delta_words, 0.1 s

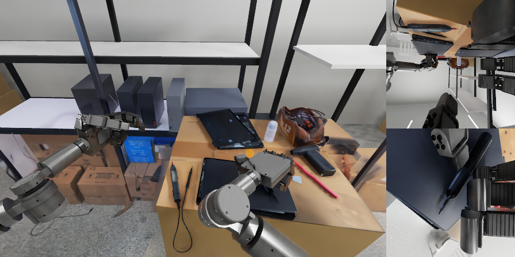R 242 499 393, 18 98 5, -96 18 -19, 0, tips -59 -77 127, -63 -101 125, -33 -84 70, -6 -90 64. L -200 348 498, 97 -15 -18, 23 51 83, 53, tips -57 80 131, -66 138 125, -45 168 130, -11 105 33. Base. Camera 534, 0 58 81, 100 0 0

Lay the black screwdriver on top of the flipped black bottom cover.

R right 0 tipaway 0 open 12t500500500i500500500m498477545r500500500 L right 0 tipaway 0 open 3t500500500i500499500r500500500 B500500500
